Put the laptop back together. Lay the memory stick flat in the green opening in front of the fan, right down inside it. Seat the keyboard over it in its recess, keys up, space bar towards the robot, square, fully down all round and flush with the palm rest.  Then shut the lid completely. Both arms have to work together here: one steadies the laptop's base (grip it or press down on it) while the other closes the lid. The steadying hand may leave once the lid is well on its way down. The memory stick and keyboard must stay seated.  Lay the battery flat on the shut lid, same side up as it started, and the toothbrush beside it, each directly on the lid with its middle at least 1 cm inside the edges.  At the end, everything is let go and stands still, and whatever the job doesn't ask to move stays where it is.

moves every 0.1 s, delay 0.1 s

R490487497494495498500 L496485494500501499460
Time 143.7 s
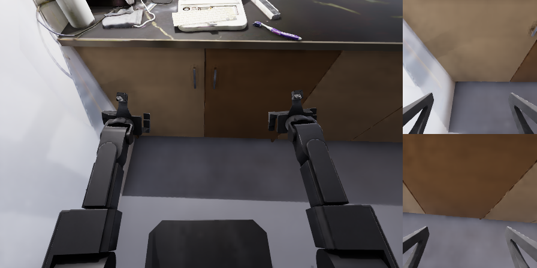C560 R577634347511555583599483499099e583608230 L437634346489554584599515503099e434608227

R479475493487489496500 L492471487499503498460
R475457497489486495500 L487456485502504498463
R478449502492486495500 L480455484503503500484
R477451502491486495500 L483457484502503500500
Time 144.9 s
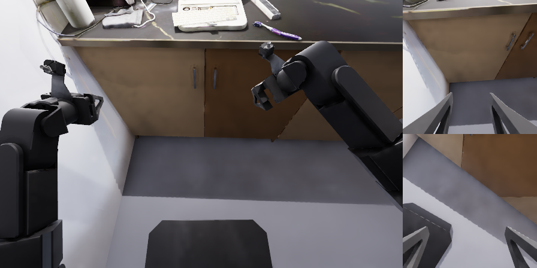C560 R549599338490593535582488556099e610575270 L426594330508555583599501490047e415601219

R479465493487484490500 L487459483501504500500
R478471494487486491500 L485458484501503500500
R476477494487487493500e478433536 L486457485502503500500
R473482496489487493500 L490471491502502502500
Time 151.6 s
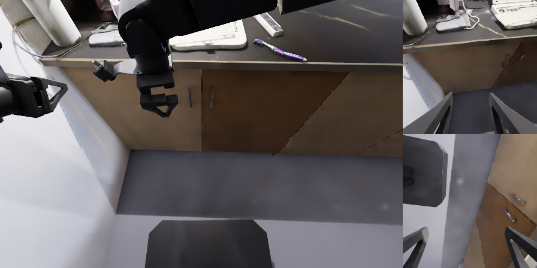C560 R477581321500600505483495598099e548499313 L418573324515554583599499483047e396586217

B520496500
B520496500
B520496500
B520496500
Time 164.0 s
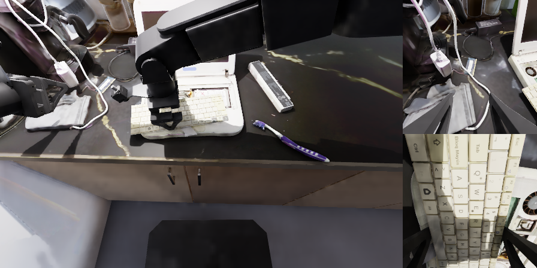C561 R481598318501600503483497599090e549512311 L421574321515554583599499483047e398588214

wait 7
R502489500
R502477500
R514472501 L504504505495499501500
R525468504 L508509509491499502500
R535469506 L512507515492500502500
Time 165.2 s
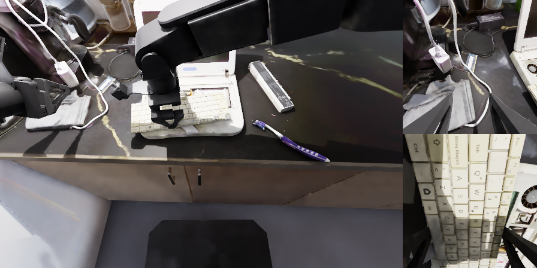C561 R483594318501600502483498599090e552510311 L422576321514558580599499484047e398587216

R537478505501501501490 L509509515491499502500e490489528
R536484505501501501490 L508512515489499501500e487485527
R537489505501501501490 L506512514489500503500
R524490505 L501506511494499502500
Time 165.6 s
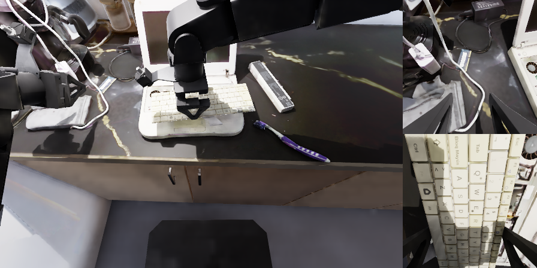C561 R497589320501600502486498599090e566505311 L427580326513569571599499484047e395584227

R525490505501501500490 L503509510493499501500e490486518
R529490505 L505513511490498501500e488482523
R539489509502501501490 L505512514489499503500
R527490508 L501506511494499502500
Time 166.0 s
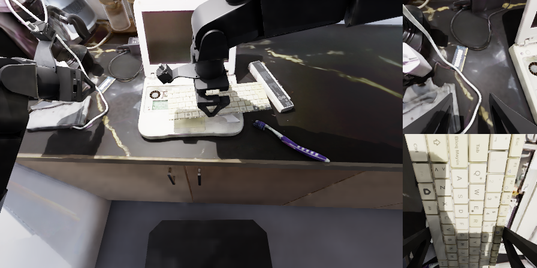C561 R508589323500600502487498599090e575504309 L430583329511577563599499485047e392580235

R524490506501501501490 L502508511494499501500e492484519
R527490505501500501490 L505513511490498501500e491480524
R539489510502502500490 L503512514489499504500
R528489508502502500490 L499506512494498503500
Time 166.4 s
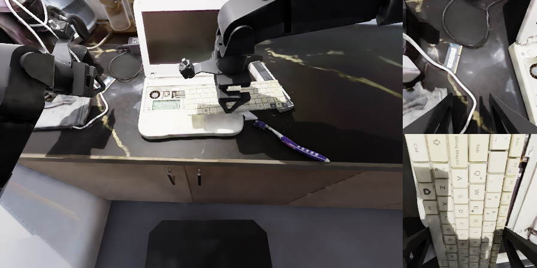C561 R519589325500600502490498599090e585503307 L433586332510583554599498485047e390575244

R524489506e525499490 L500509512493498501500e496484519
R527489506502500501490e528500488 L505513513490498501500e498482525
R536491509501504502490 L501513517490498504500
R525495504 L495508513494498502500
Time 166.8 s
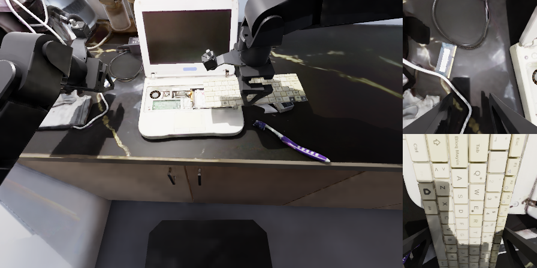C561 R531587329500600504492496600090e595503303 L436590336508589545599499485047e390570253

R523494505 L499512513493498501500e500484519
R525494506501500501490 L504514515491498501500e501481525
R532494509502503500490 L498511518492498503500
R529493510502504500490 L495509515493497501500
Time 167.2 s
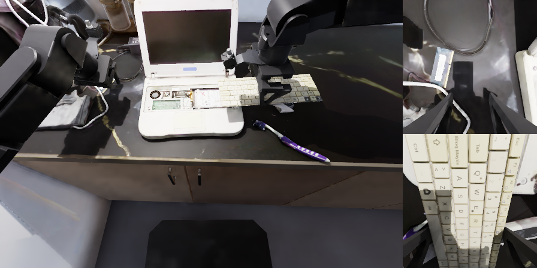C561 R540587329500600503492497600090e602503300 L437593341505593537599500486047e391565261

R515492507e514501492 L498510508495498500500
R506491506e508500495 L504509509495499500500e500483516
R500492504 L502508510494500501500e499477519
R501496501 L492505513495499504500
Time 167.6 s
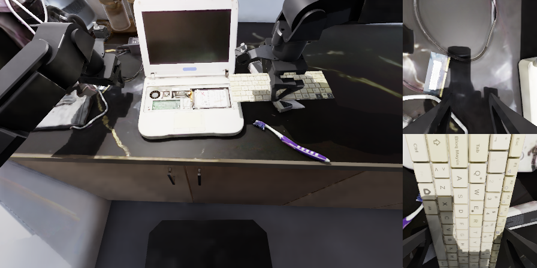C561 R546586331500600504495496600090e606503297 L439597344506596529599497487047e393562266

R501496501 L488505511496496502500
R501496501 L494508507496497501500
R501496501 L499507507496499501500e500481513
R501497501 L503505509496500500500e501477516
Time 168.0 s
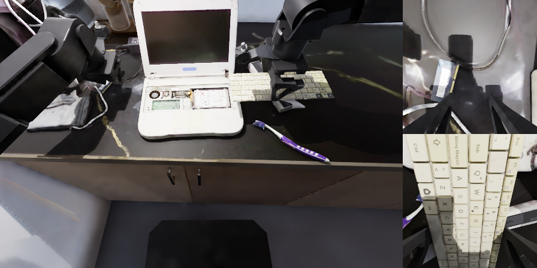C561 R546586332500600504495496600090e607503297 L437599347504597524599498490047e393558270

R500498500 L494502510497499504500
R500498500 L489502506498497502500
L493504502
L496502501e498491503
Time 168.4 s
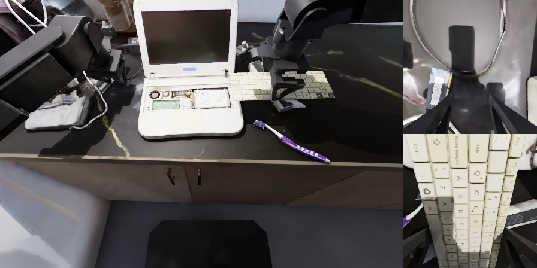C561 R546586332499600504495496600090e607503297 L438600349503598521599499489047e394553274

L497501502e498491503
L492498502
L491498503
L494499502
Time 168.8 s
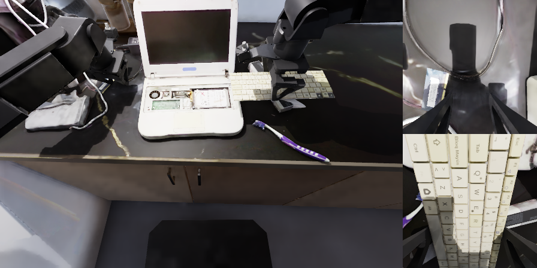C561 R546586332499600504495496600090e607503297 L439601349503598520599500488047e394552275

L496499502
L498498501
hold
hold
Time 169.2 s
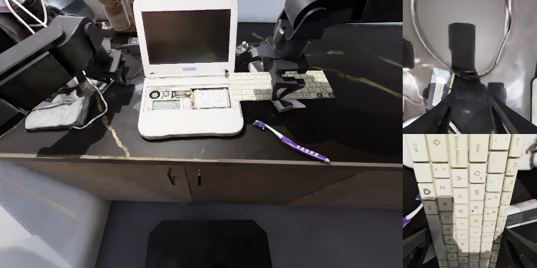C561 R546586332499600504495496600090e607503297 L437600349502598520599500489047e394551275

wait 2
L498502502500499499500
L495503504
L493504504
L494504503500499500500e496487502
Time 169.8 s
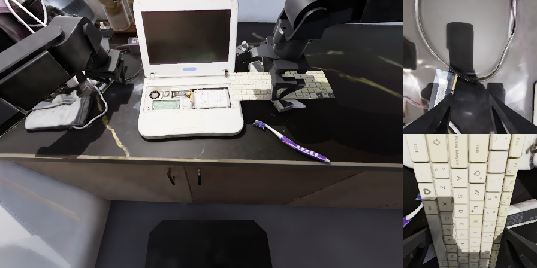C561 R546586332499600504495496600090e607503297 L436601350503598520600499491047e393550275

L497505502e496485503
L494506500
L497509498
L500509496
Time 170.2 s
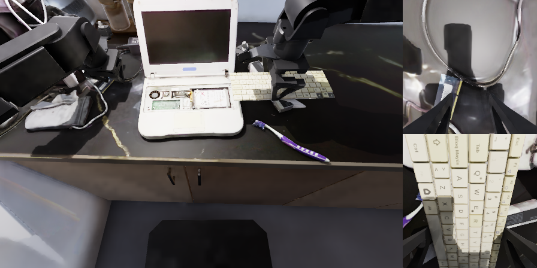C561 R546586332499600504495496600090e607503297 L435601352503597522600499491047e393547276

L501507497e500497501
L501506497e500497501
L498504498
L498503498
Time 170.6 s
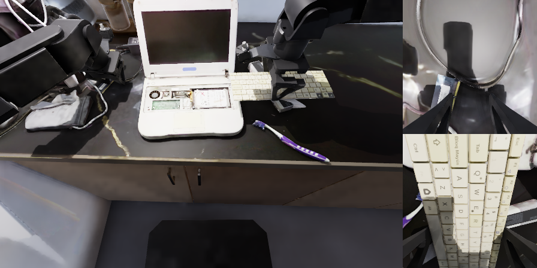C561 R546586332499600504495496600090e607503297 L435602352503598521600498491047e393546276

L498503498
L498503498
L499503498
L499503498
L500502499
L500502499
hold
L504501496
L509501494
L515502491
L520502488
